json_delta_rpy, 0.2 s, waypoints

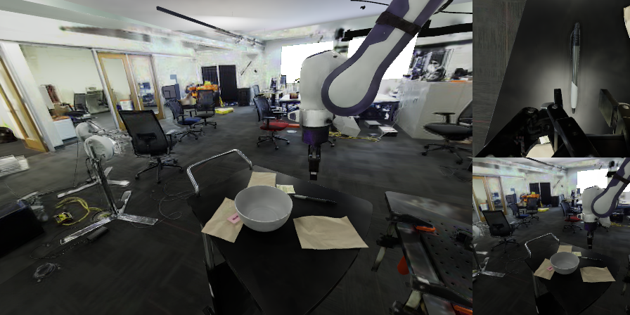R 437 -134 107, -8 -6 -99, -8 100 -6, 44. Camera 417 450 420, 42 -81 -42, -90 -44 -5

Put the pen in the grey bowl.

{"arm": {"position": {"x": 8.9, "y": -0.1, "z": -26.0}, "rotation": {"roll": 2.1, "pitch": 3.9, "yaw": 1.0}}}
